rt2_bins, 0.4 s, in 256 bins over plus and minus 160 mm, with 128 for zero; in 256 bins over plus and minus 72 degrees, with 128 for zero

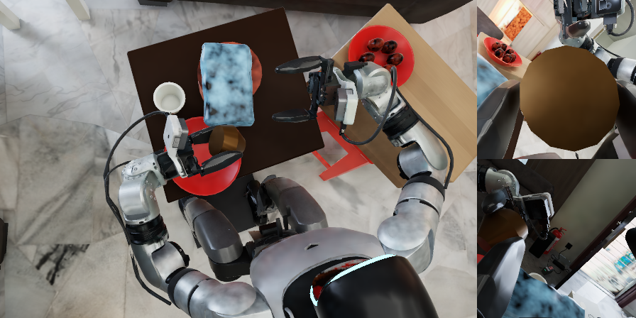R 301 -49 1026, 14 98 12, 74 -18 65, 78. L 261 47 949, 3 -100 5, -74 2 67, 65. Camera 206 142 1615, 3 -15 -99, -34 -93 13

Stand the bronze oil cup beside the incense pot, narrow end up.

0 128 128 128 128 128 128 0 159 101 175 82 150 122 178
